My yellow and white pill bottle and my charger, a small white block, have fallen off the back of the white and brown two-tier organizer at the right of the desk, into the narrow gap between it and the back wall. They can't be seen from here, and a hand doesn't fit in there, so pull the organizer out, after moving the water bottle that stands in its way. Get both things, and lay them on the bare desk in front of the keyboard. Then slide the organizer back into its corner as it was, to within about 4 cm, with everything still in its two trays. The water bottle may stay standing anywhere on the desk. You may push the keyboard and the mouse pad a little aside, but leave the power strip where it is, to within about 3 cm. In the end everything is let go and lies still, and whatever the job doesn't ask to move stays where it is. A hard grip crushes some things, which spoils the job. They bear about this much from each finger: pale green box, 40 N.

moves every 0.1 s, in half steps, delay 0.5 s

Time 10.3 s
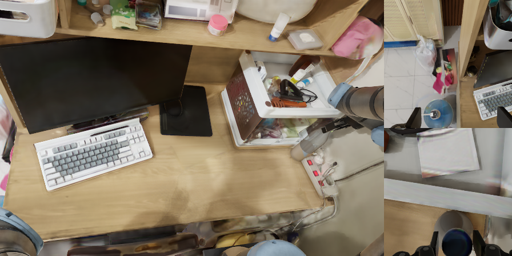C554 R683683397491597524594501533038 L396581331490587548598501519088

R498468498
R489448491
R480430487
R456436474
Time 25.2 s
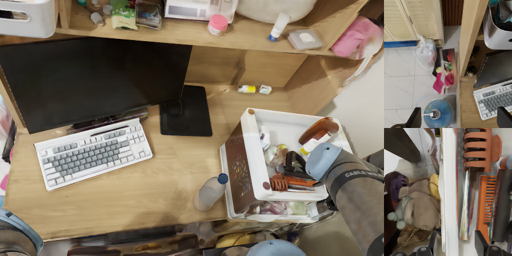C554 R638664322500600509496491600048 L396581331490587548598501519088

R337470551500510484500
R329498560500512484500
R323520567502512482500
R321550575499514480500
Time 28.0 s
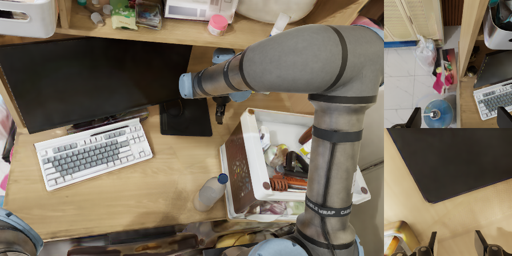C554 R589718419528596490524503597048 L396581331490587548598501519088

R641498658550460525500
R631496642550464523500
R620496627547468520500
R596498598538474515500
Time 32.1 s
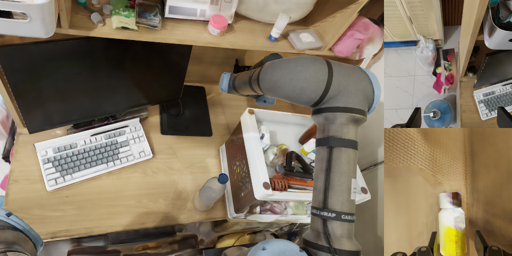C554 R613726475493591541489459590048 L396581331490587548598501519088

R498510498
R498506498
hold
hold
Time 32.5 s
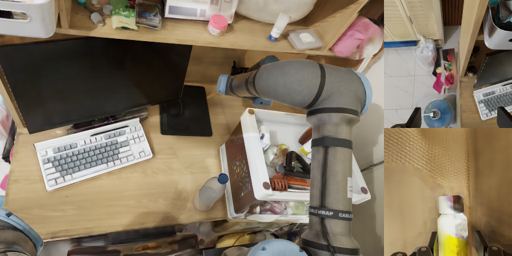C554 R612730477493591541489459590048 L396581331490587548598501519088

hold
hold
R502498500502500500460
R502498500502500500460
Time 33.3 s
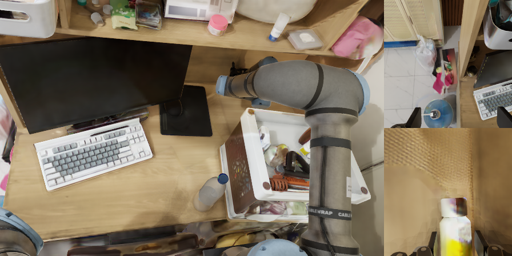C554 R612732477493591540489459591048 L396581331490587548598501519088

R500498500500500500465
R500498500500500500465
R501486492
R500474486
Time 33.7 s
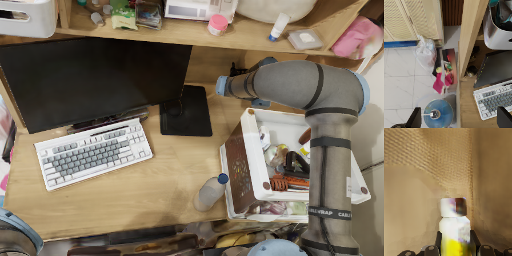C554 R612732477493591541489459590035 L396581331490587548598501519088

R493460465494496499490
R486448445488492498490
R468446412477482495490
R448446384467474492490
R426456361456466492490
R414466342451462493490
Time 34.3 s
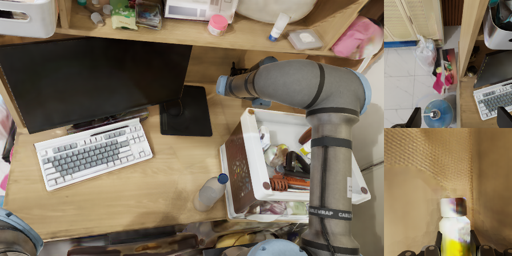C554 R612730476493591540488459590035 L396581331490587548598501519088

R402476332447458495490
R395482325445456497490
R389486322446456501490
R382488320448456503490
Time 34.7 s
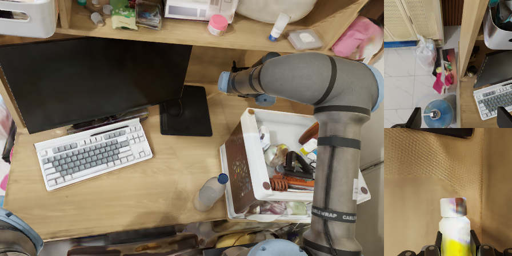C554 R609724467493594532482467593035 L396581331490587548598501519088

R378486321450458507490
R374486319455458510490
R370482318459460512490
R366482319463462513490
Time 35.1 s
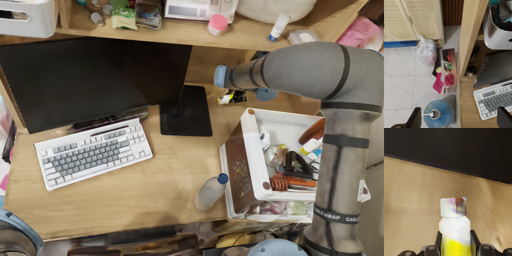C554 R598721447491599510466488593035 L396581331490587548598501519088

R362480319470466514490
R358478318476470515490
R352478320484476516490
R346478321490480516490
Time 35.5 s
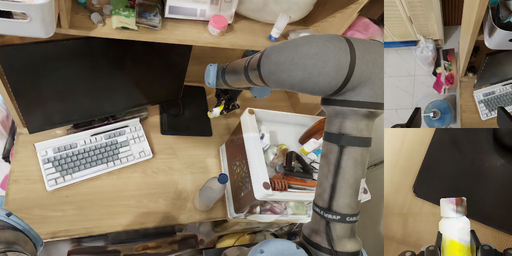C554 R584719426489599487450506586035 L396581331490587548598501519088

R341480324498484516490
R337480327504488516490
R333482331512492514490
R330484336518496514490
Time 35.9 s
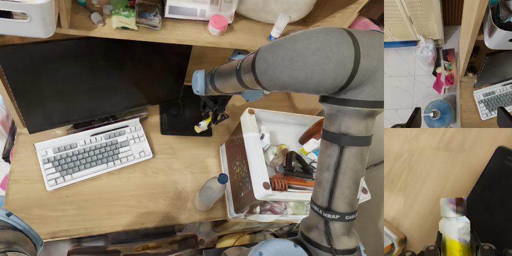C554 R568717404487595473438513577035 L396581331490587548598501519088

R329486340526500513490
R325488344530502512490
R324490351536504511490
R323492355538506511490
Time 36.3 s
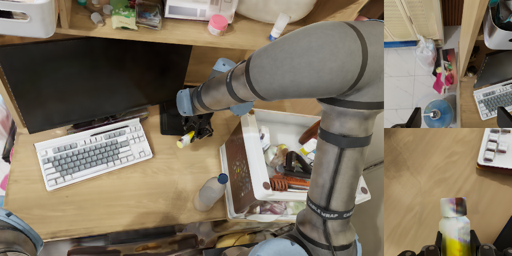C554 R549714383483594470431511572035 L396581331490587548598501519088

R321496361542508510490
R320498367546508510490
R319508372548508510490
R319518375550508511490
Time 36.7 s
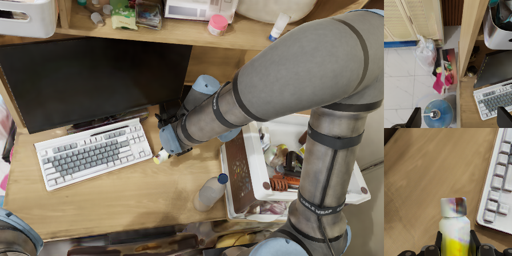C554 R528713364478595479431500572035 L396581331490587548598501519088

R331536386550506509490
R342552397548506510490
R371570417539504507490
R398582433533504506490
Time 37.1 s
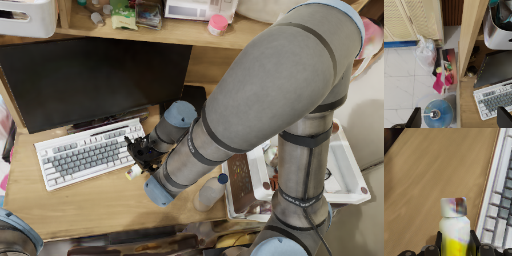C554 R506712348475597496433485572035 L396581331490587548598501519088

R429578453523502505490
R453572470515502504490
R473560481508500503490
R484550490
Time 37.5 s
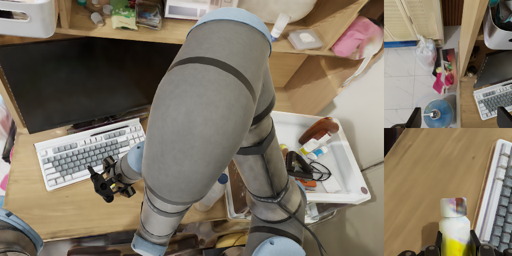C554 R486716334472595516435469569035 L396581331490587548598501519088

R491536493
R495524497
R497514496
R498508498
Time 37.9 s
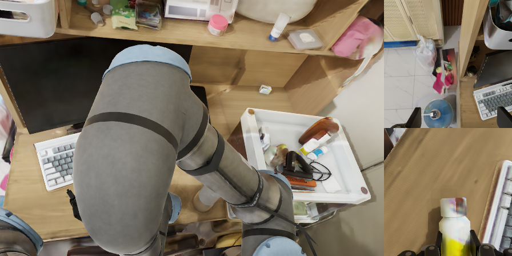C554 R476725328470592527437460566035 L396581331490587548598501519088

R498506498
R498504498
hold
hold
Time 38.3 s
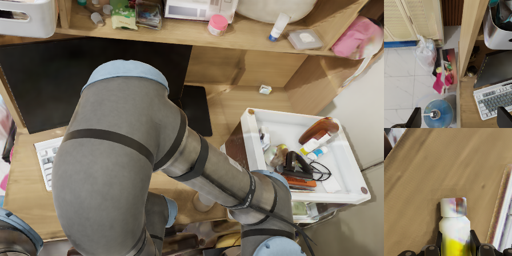C554 R475730327470591528437459566035 L396581331490587548598501519088

hold
hold
hold
hold
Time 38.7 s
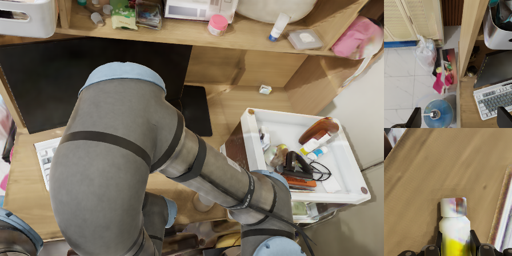C554 R475731327470591528437459566035 L396581331490587548598501519088

R500498500500500500540
R500498500500500500540
R506484497500500500540
R511470494500500500540
R529448494496498499536
R544430496492498497520
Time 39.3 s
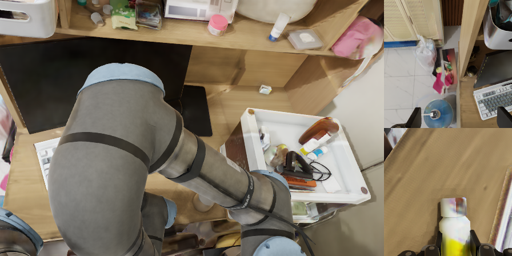C554 R475731327470591528437459566035 L396581331490587548598501519088

R568420513483494496500
R591416532475492495500
R618428565463486493500
R638438590454482490500
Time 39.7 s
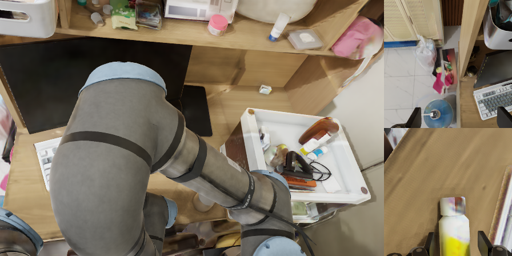C554 R475729327470591528437459566063 L396581331490587548598501519088

R651456612450476489500
R655468626448474489500
R656478636450472491500
R655484640452472490500
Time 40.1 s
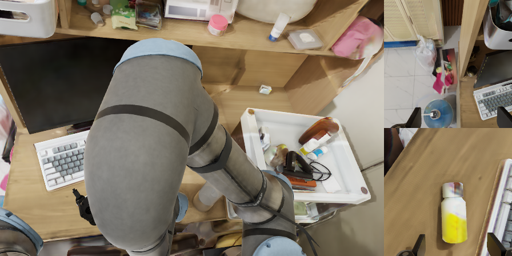C554 R482721328471593522435464567075 L396581331490587548598501519088

R659488646456472492500
R662492651458472492500
R667496657464472491500
R671500660470472490500
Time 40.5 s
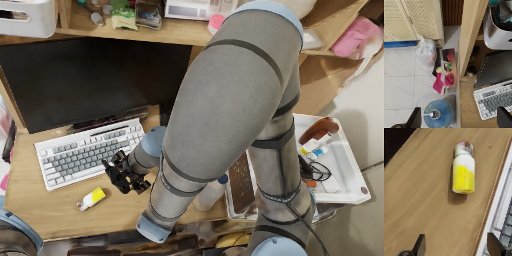C554 R499715340475597501427481566075 L396581331490587548598501519088

R677506659478472489500
R680510661484472488500
R684514660492472487500
R684516660500472488500
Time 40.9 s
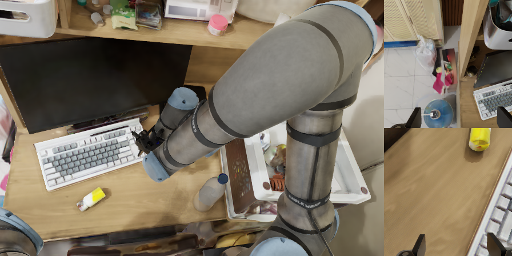C554 R518714358481596481419496559075 L396581331490587548598501519088

R686518660506474487500
R686520660513474488500
R685520658518476487500
R685520658525476489500
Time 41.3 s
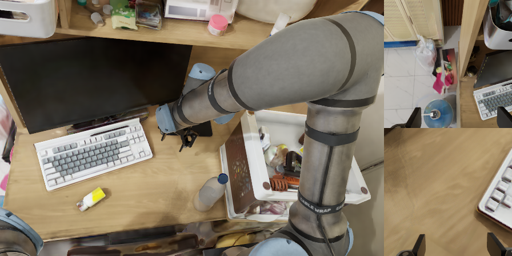C554 R538715377489595469413505549075 L396581331490587548598501519088

R687518656529478490500
R687514656531478492500
R687512656533480493500
R687510656536480495500
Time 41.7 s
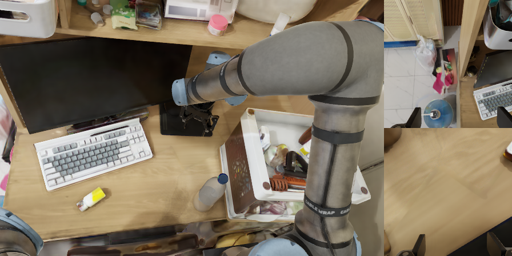C554 R559717397497596471408509539075 L396581331490587548598501519088

R687506656536480497500
R687504654538478497500
R687502654538478499500
R686500652540478499500
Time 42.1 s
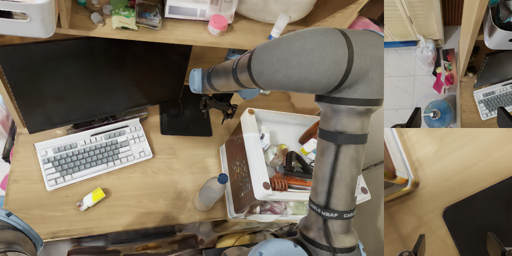C554 R581719416503598481405509531075 L396581331490587548598501519088

R686498652540478499500
R686498650540478500500
R684496650540478500500
R684494648540478500500
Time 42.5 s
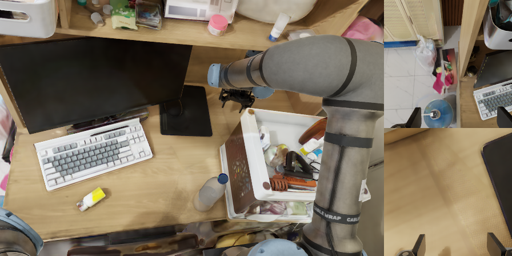C554 R603720435505600497403506524075 L396581331490587548598501519088

R670494636538480501500
R654494622535482501500
R624494596528486500500
R597496575522488501500
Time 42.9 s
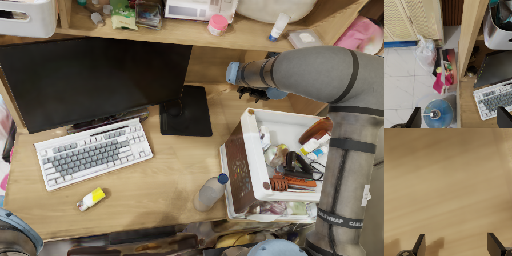C554 R625720453505599514401503515075 L396581331490587548598501519088

R565498550514492500500
R540500529508496501500
R524502515
R513502506
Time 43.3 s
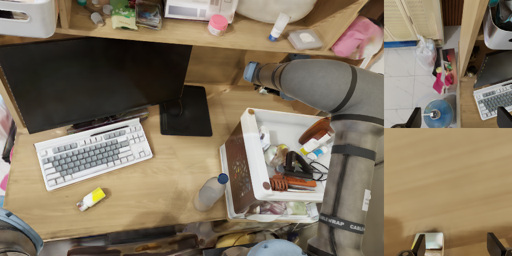C554 R645719470503595530400501507075 L396581331490587548598501519088

R506504501
R504504499
R502504498
hold
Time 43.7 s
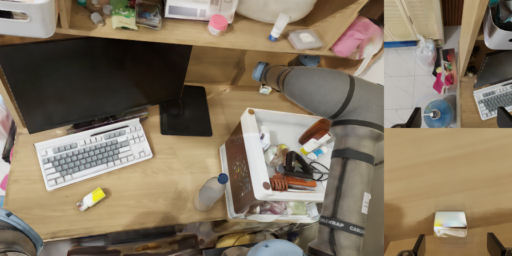C554 R654718478501593537400500503075 L396581331490587548598501519088

hold
hold
hold
R501510506
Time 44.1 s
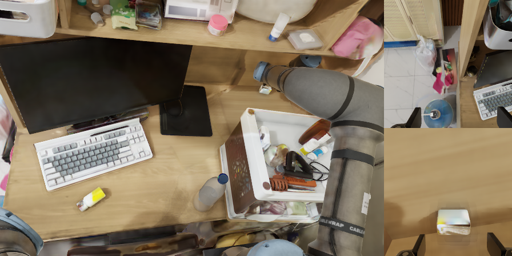C554 R655718478501593537400500503075 L396581331490587548598501519088

R500522512
R501544522
R500560530500502500500
R500566532
R498566531
R498558529
R497552525
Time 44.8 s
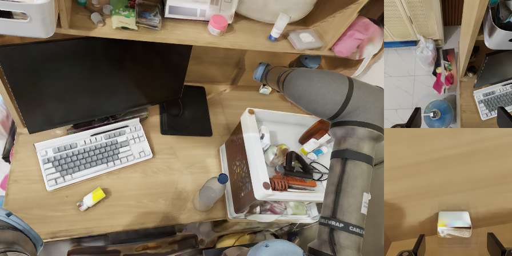C554 R655720479501593537400500503075 L396581331490587548598501519088

R498536518
R498522512
R497512508
R497504505
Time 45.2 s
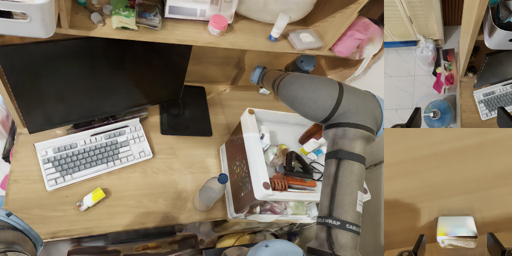C554 R655727482501593537400500504075 L396581331490587548598501519088

R496502503
hold
hold
hold
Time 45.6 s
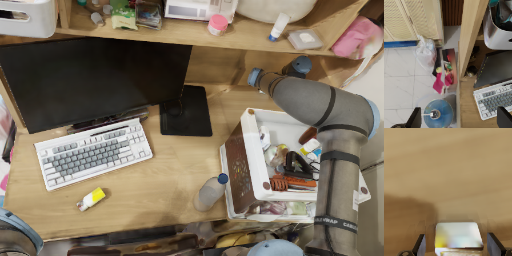C554 R656732484501593537400500504075 L396581331490587548598501519088

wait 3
R502500502500500500460
R502500500500500500460
R502500500500500500460
hold
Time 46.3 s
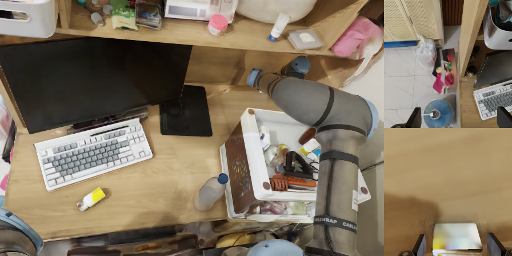C554 R655733484501593537400500504075 L396581331490587548598501519088

R502500498500500500460
R500500498500500500460
R500500498500500500460
R500500498500500500460
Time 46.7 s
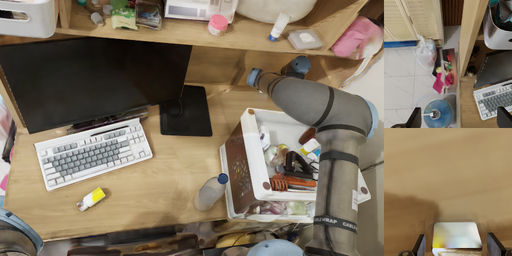C554 R655733485501593537400500504069 L396581331490587548598501519088

R499488492
R496474486
R481456468497500496490
R468440456497500494490
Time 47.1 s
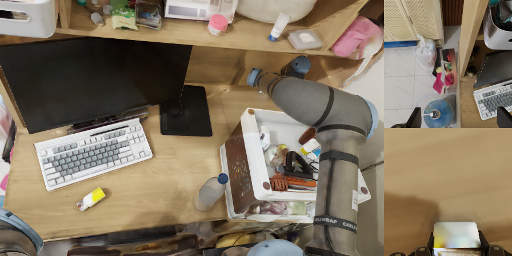C554 R655733485501593537400500504050 L396581331490587548598501519088

R432434435492500487490
R399438415488500484490
R365454397483500478490
R341468385478498475490
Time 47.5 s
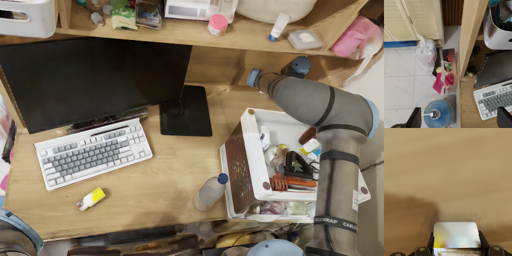C554 R655732483501593537400500504050 L396581331490587548598501519088

R326480379472496474490
R317488374468494474490
R315492374464490477490
R313494372459488479490
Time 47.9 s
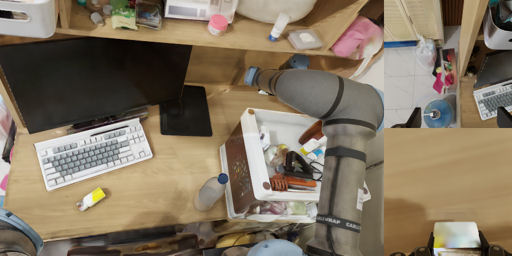C554 R648726476505594534400504504050 L396581331490587548598501519088

R314494368458486486490
R314492366456486490490
R317490360457484496490
R321488355460484501490
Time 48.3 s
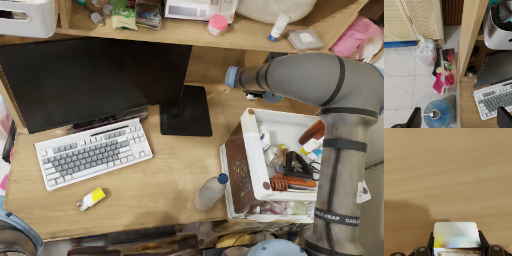C554 R628724462515596523401515502050 L396581331490587548598501519088

R325486346465482509490
R329486340470482514490
R334484333476482519490
R337482327483482523490
